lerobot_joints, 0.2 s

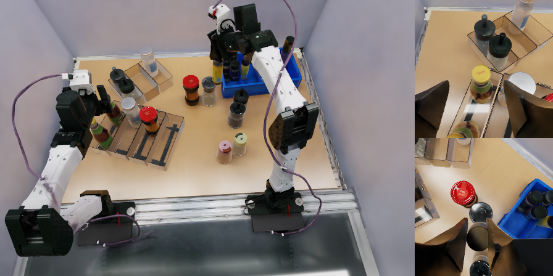R joints 16 108 116 -45 -23 -16, 468 -112 301, 60 58 -56, 69 -73 -2, 26. L joints -2 56 40 1 -4 -1, 352 306 234, 96 3 -28, 3 -100 -1, 72. Camera -200 -49 955, 46 -2 -89, -6 -100 0
{"right_j1.pos": 15.6, "right_j2.pos": 107.8, "right_j3.pos": 116.2, "right_j4.pos": -45.5, "right_j5.pos": -22.8, "right_j6.pos": -15.5, "right_grip.pos": 30, "left_j1.pos": -1.6, "left_j2.pos": 56.2, "left_j3.pos": 40.2, "left_j4.pos": 0.6, "left_j5.pos": -3.9, "left_j6.pos": -0.8, "left_grip.pos": 83}

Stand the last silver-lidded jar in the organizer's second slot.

{"right_j1.pos": 23.8, "right_j2.pos": 101.6, "right_j3.pos": 110.1, "right_j4.pos": -40.4, "right_j5.pos": -20.5, "right_j6.pos": -13.1, "right_grip.pos": 11, "left_j1.pos": -5.5, "left_j2.pos": 75.3, "left_j3.pos": 53.7, "left_j4.pos": 6.7, "left_j5.pos": -5.1, "left_j6.pos": -1.3, "left_grip.pos": 100}
